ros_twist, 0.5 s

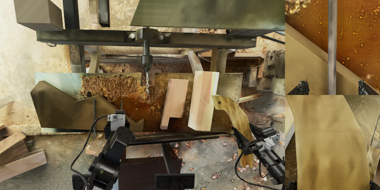R 349 -462 123, 59 25 -77, 34 -94 -4, 61. L 362 53 57, 32 -1 -95, -4 -100 0, 45. Camera 579 -41 637, -17 -1 -99, 0 -100 1

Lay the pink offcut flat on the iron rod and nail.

right_twist: {linear: {x: 0.000, y: 0.000, z: 0.000}, angular: {x: 0.00, y: 0.00, z: 0.00}}
right_gripper: {position: 0.044}
left_twist: {linear: {x: -0.016, y: -0.021, z: 0.138}, angular: {x: -0.05, y: -0.10, z: 0.07}}
left_gripper: {position: 0.052}
